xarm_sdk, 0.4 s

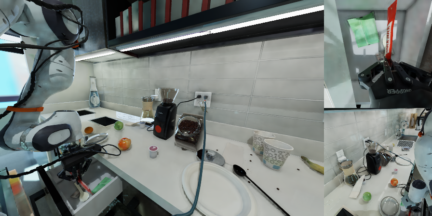R 252 131 -109, 0 -6 -100, -100 3 0, 9. Camera 91 -410 355, 85 48 -21, 50 -86 4
arm.set_servo_cartesian([251.9, 131.4, -109.0, 179.8, -3.3, -91.6])
arm.set_gripper_position(87)

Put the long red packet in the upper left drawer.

arm.set_servo_cartesian([254.8, 130.6, -132.2, 180.4, -2.9, -91.8])
arm.set_gripper_position(218)
